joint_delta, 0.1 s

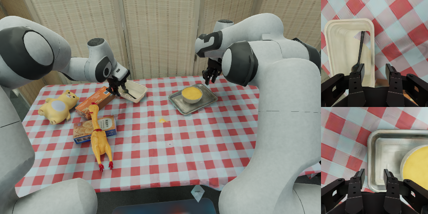R joints -8 49 3 -75 -1 123 103, 738 -310 93, -1 4 -100, -45 89 4, 36. L joints 23 38 -29 -106 22 151 64, 690 192 91, 20 -11 -97, -80 56 -23, 40. Camera -100 -8 762, 70 -1 -72, -4 -100 -2

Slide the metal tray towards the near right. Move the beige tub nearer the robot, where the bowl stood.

R509509490510486507506501 L515496484495485499513501
